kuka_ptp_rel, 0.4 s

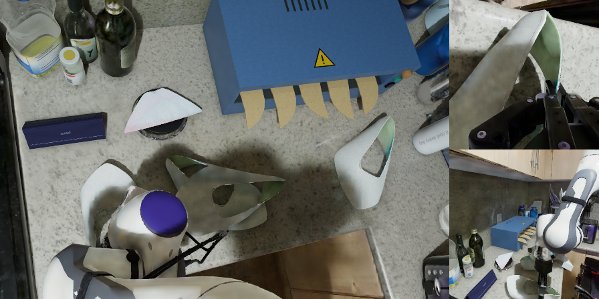R joints 0 13 32 -152 39 163 -28, 334 253 57, -12 29 -95, -34 88 31, 5. Camera 301 203 953, 27 -23 -94, -6 -97 22

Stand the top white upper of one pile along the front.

PTP_REL {A1 -0.01, A2 0.24, A3 0.03, A4 0.06, A5 -0.10, A6 0.18, A7 -0.14}
GRIP(32.0)
